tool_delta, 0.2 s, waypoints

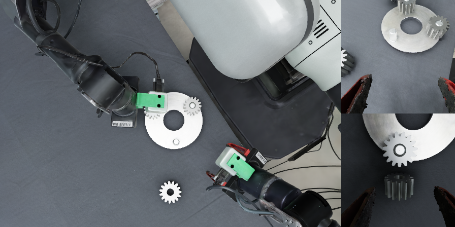R -88 941 161, 14 99 -2, -6 -1 -100, 61. L 111 928 40, -57 70 43, 61 1 79, 67. Camera 1012, 0 99 16, 100 0 0

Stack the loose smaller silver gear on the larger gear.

R498499502500500501501 L500500500500500500501
